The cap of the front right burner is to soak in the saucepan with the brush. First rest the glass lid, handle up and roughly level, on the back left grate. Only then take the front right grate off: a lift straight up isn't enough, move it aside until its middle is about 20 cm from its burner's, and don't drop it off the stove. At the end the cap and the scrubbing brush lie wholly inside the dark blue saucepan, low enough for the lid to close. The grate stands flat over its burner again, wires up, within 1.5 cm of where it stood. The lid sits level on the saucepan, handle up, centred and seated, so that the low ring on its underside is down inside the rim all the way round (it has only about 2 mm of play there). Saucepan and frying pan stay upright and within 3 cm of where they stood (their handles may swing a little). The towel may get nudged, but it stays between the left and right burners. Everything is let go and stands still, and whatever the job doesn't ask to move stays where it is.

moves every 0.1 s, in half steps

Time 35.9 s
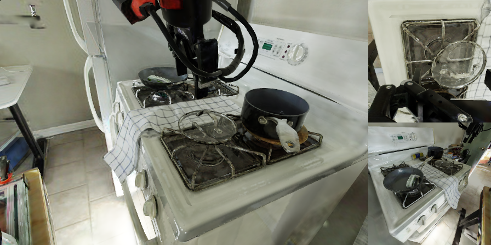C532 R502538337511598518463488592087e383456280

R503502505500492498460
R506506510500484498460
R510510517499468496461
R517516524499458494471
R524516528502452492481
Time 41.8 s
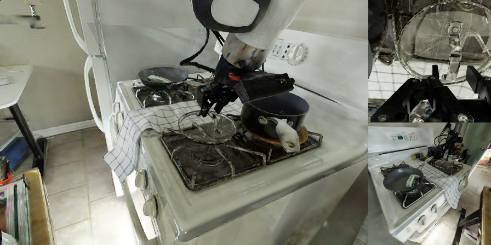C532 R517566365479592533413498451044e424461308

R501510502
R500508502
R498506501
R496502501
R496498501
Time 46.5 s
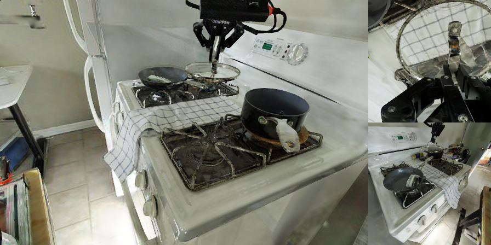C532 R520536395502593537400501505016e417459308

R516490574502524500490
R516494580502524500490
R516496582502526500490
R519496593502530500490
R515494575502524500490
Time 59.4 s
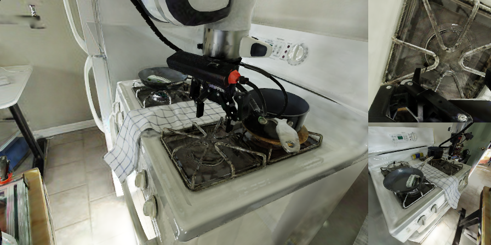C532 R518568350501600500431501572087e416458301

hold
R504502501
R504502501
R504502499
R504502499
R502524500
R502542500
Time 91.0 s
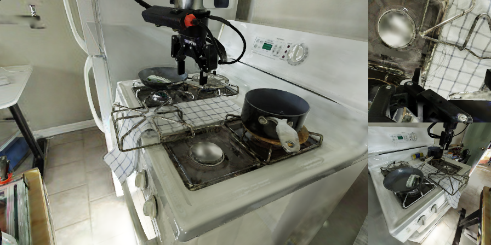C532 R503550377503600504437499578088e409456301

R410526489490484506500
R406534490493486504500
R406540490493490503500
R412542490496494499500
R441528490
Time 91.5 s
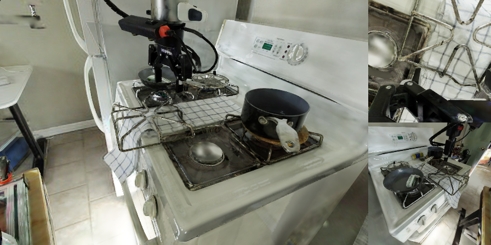C532 R487557378498600500431499573088e405455298

R452526493
R461524493
R463524493
R466524496
R470520497
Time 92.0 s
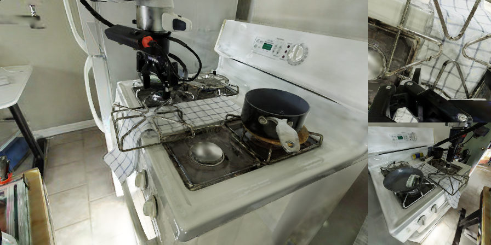C532 R479562378498600500431499573088e402455295

R480514497
R484510496
R489508495
R488508497
R486508497
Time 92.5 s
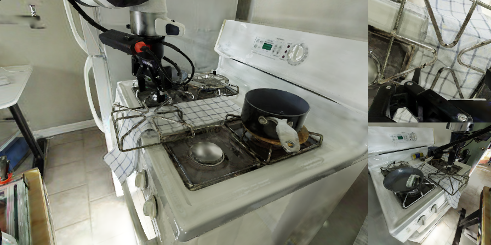C532 R475564378498600500431499573088e401455295

R486508499
R490506498
R495502497
hold
R503498497
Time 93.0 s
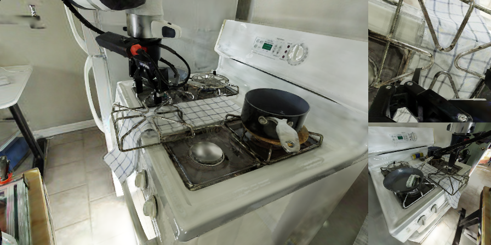C532 R473565378498600500431499573088e400455294

R503498497
R503498497
hold
hold
hold
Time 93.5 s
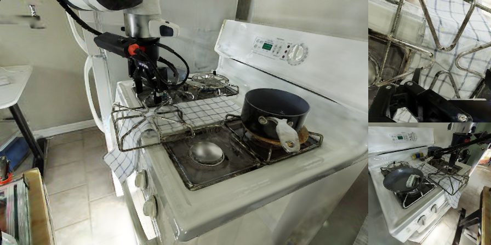C532 R474565378501600500431501573088e399455293

hold
hold
hold
hold
hold
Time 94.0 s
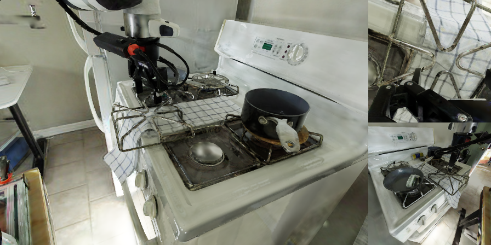C532 R474565378501600500432500573088e399455292

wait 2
R504522499
R505540495500502500500
R505544495
R505550495
R507546497498502501500
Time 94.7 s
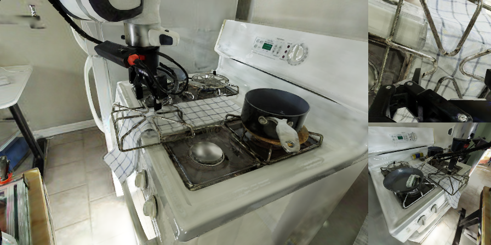C532 R474570377501600501432500573088e400455294

R506542499
R506536501
R506528501
R506526501
R506524501
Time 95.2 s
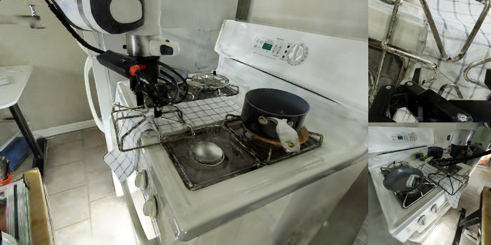C532 R474576377501600500432500573088e402455296

R506524501
R506526501
R506522499
R506518499
R506512499
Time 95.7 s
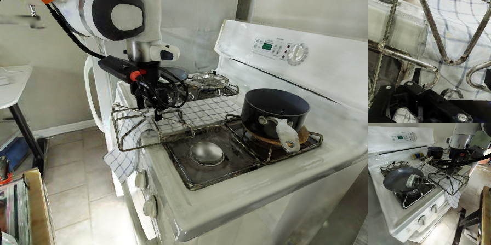C532 R474579377501600500432501574088e403455298

R506508501
R506506501
R504506501
R504506501
R504504501
R504502501
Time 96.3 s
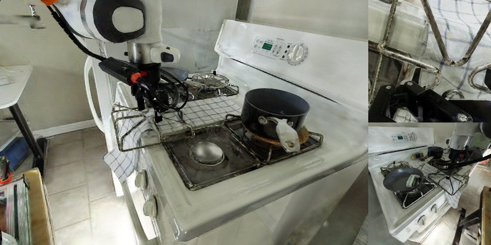C532 R474580376501600500432501574088e404455298

hold
R501498502
R501496504
R501496504
R499498504
hold
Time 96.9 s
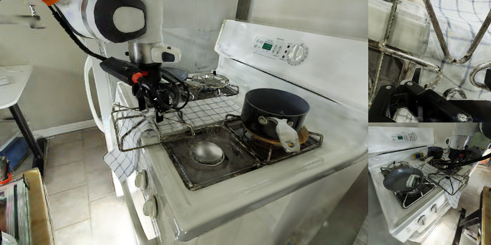C532 R475579377501600500433501574088e404455298

hold
hold
hold
hold
hold
R498498500500502500460
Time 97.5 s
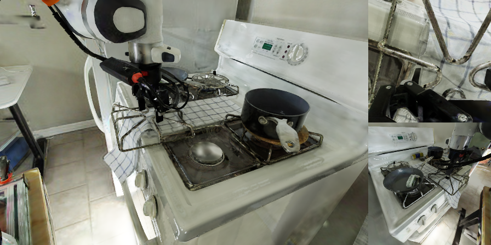C532 R475580377501600500433501574086e404455299

R498498500500502500460
R498498500500502500460
R498498500500500500460
R499502496500500500460
R499502496500500500460
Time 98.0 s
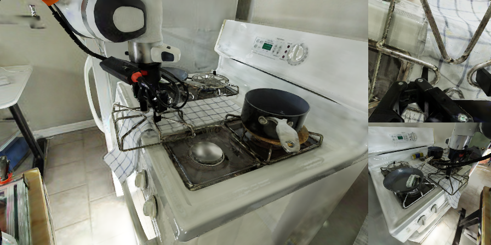C532 R475579377501600500433501574069e404455298

R499502496500500500460
R499502496
R499502496
R499502496
R499502496
R499476496
R499452496
R507428479
R516402465
R529410445
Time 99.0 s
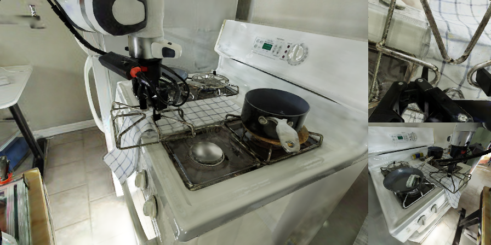C532 R475575374500600499435501576069e402455296

R541426430502494499490
R546448416503492497490
R534466434501492496490
R532476434501492496490
R534476434501492496490
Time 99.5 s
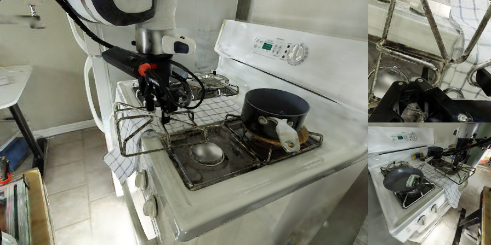C532 R482571361499600499435500576069e399455290

R542474426501490496490
R534472442503490497490
R549472450503492497490
R561474459503492497490
R577476461501490496490
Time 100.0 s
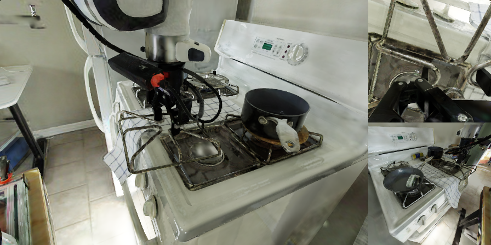C532 R489571349498600500435499576069e400455289

R598480476501490494490
R613484491501490494490
R618488507499492496490
R597488516501492496490
R587496524501492496490
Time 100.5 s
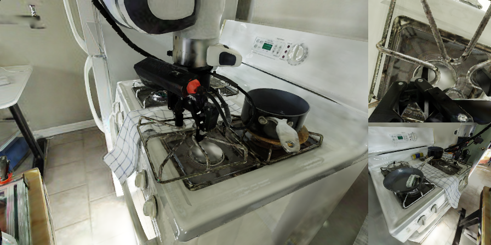C532 R503572345499600499434500575069e407455294

R574500528503492497490
R568502526503494497490
R564500525505494497490
R559496522505494495490
R551490520505494495490
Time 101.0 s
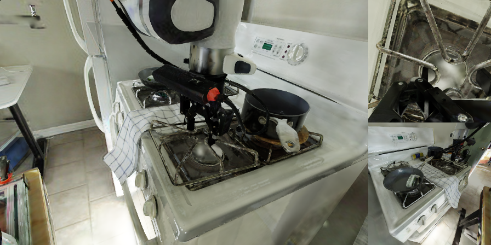C532 R510576346498600498434500575069e414457300

R543490520503494495490
R536490521503494495490
R534492520505494495490
R534494520505494495490
R534494520506494493490
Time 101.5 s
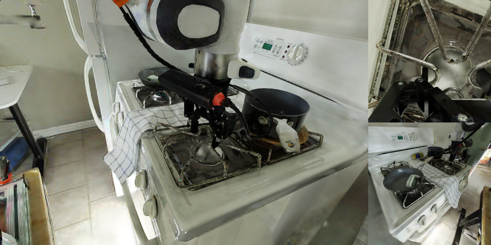C532 R513578347498600498434500575069e417458302

R532490520506494493490
R529484517505494495490
R527480517505494495490
R527478517505494495490
R525476516505494495490
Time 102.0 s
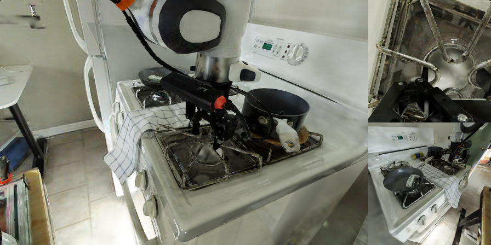C532 R514579347498600498433500575069e418458303

R523478516505494495490
R522480513503494495490
R514488509
R506496508
R499500504
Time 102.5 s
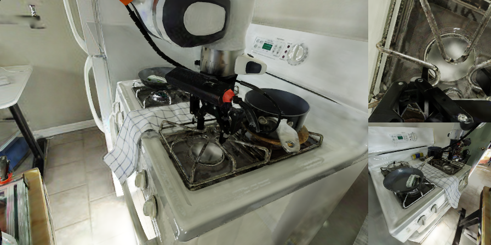C532 R517576349501600500431501573069e418458303

R497504503
R498504501
hold
hold
hold
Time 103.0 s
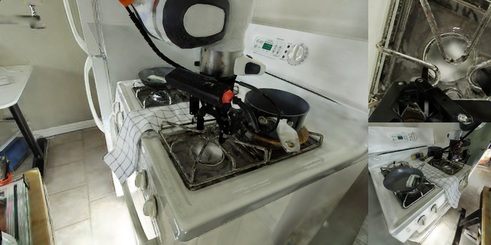C532 R517577350501600500431501573069e418459304

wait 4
R500508502
R501516502
R503524505
R503524505
R501526504
R500524502
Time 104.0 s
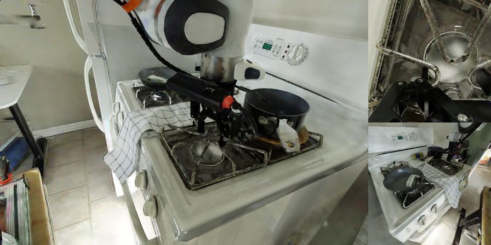C532 R518580350501600500432501573069e420459305

R498524501
R498522501
R496518501
R498514500
R498514500
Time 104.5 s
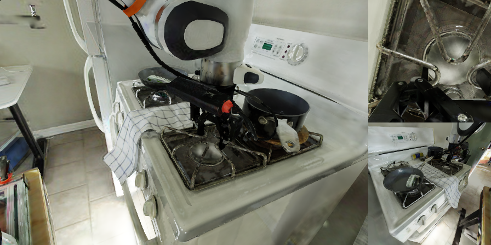C532 R518582350501600500431501573069e420460306

R498510500
R498510500
R499508498
R499508498
R499508498
R499508498
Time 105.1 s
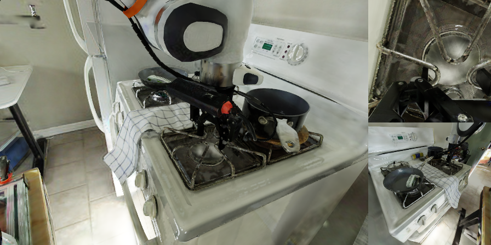C532 R518582350501600500431501573069e421460306

R499506498
R499506498
R499506498
R499506498
R499506498
R499506498
R499506498
R499506498
R499506498500502502519
R499506498500502502519
R499506498500502502519
R499504498500500500513
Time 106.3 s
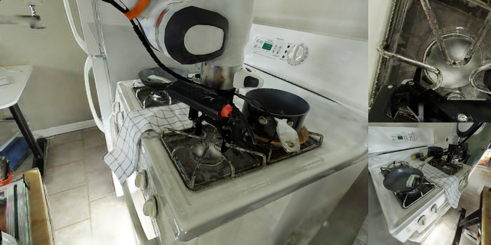C532 R518584349500600500432500574086e421460306

R499496504
R496492507
R496492507
R497492503
R498492501
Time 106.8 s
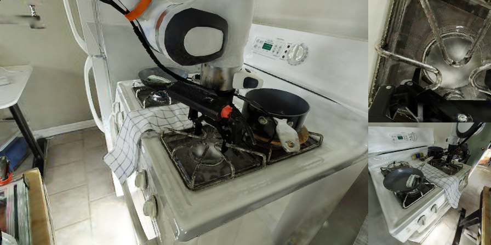C532 R518584350501600500432500573088e421460307

R498492500
R498492500
R496494499
R497470497
R497446497
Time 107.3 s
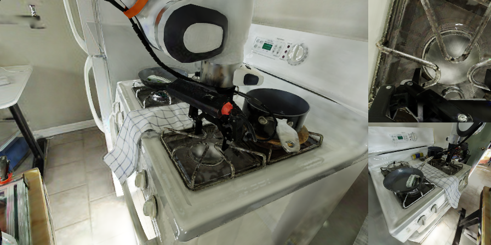C532 R518582351502600501431500573088e420460306

R495414495498486501500
R494390492497472503500
R492382500495460503500
R488384507495452503500
R480396526496448501500
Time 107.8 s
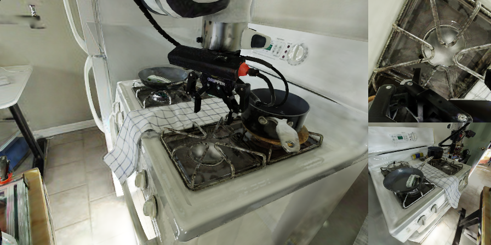C532 R517563352502600503418500558088e414457300

R472406543495446503500
R466422556493444503500
R465432562493444503500
R464448567492444500486
R463462569492446500486
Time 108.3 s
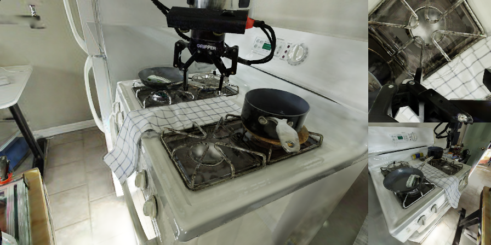C532 R510549365501600504403500525079e410456298

R475478547492460500490
R474490549493462503500
R473496555493460503500
R479500546493466503500
R474504560493464503500
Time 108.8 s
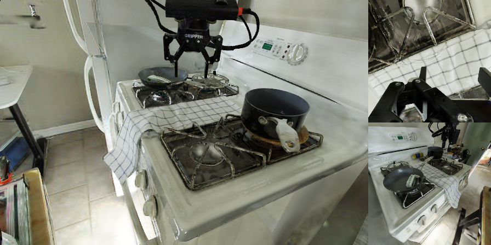C532 R502546376502600503400502500074e409456300

R471508569493462503500
R478510559493468503500
R476512568493464503500
R475512572493460503500
R481510563493466503500
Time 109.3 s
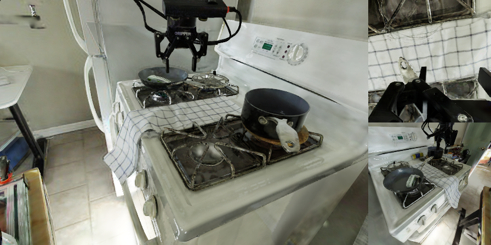C532 R495546388502600503403503476074e409457304

R477510571493464503500
R474510574495460503500
R479510563495466505500
R475512570495464505500
R472512576495462505500
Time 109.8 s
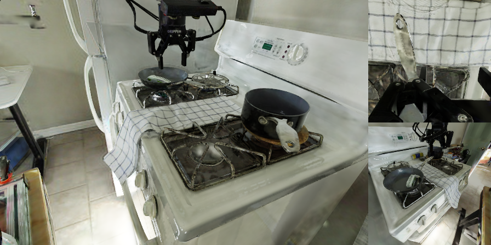C532 R489547400502600503411503454074e411458308

R478512569495468505500
R472512576495464505500
R471514580495460505500
R476514568495468505500
R474520574495464505500
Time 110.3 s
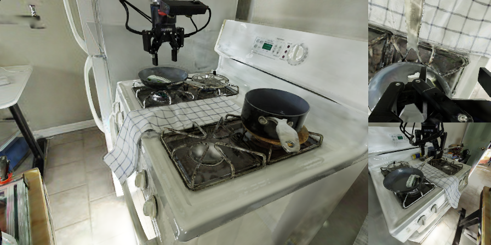C532 R482548412502600502425503434074e412459314

R472526578495460505500
R481524563495468505500
R479532565495468505500
R482536561495468505500
R483536556495470503500
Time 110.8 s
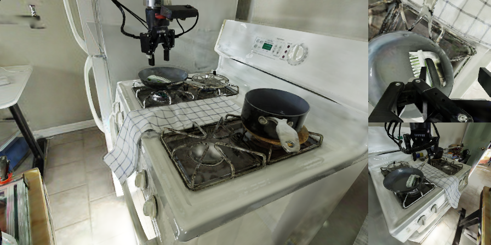C532 R477551423501600502442502419074e414462321

R486538552495472503500
R491536547495476503500
R497534540498480501500
R500532537498484501500
R503528531498486501500
